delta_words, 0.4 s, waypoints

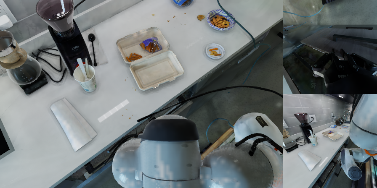R 56 1050 266, 21 76 61, -76 52 -40, 28. Camera 836, 0 89 45, 100 0 0

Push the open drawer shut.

R left 28 down 5 away 26 tipaway 8 tipleft 5 open 1
